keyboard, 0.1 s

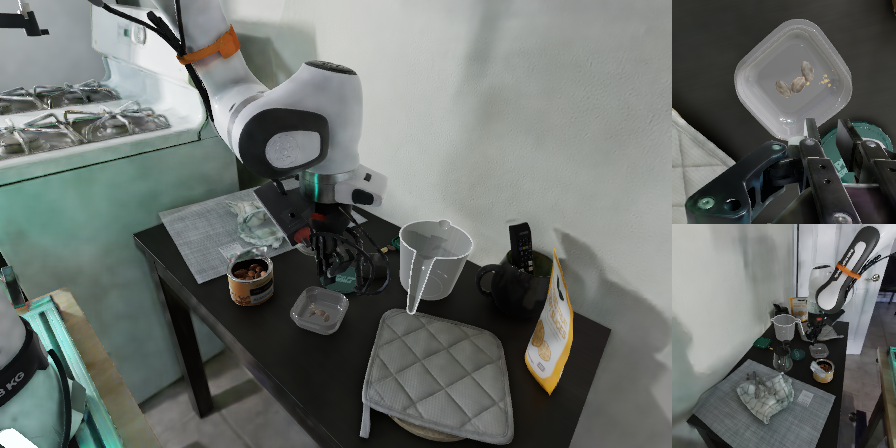R -1 421 492, 0 100 2, -48 -2 87, 21. Camera 502, 2 54 84, 100 -4 0

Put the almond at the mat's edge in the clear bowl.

> d13 r2 w27 e3 z7
